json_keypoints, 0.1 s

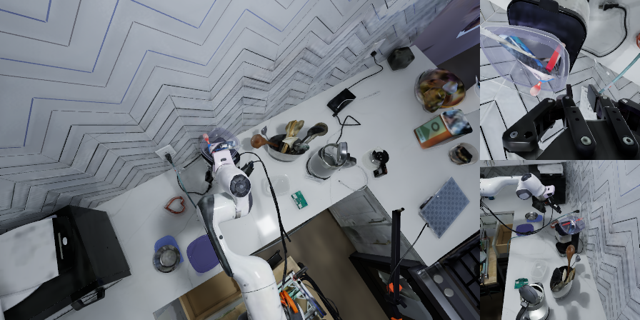R 734 -191 357, 56 2 -83, -31 93 -20, 27. Camera 426 -112 1348, 24 -18 -95, -60 -80 0
{"arm": {"points": [666.4, -193.1, 456.1, 741.6, -213.3, 361.7, 726.7, -169.2, 352.3]}}

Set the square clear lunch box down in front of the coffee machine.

{"arm": {"points": [679.3, -207.4, 441.8, 753.6, -226.8, 346.7, 737.5, -183.5, 337.0]}}
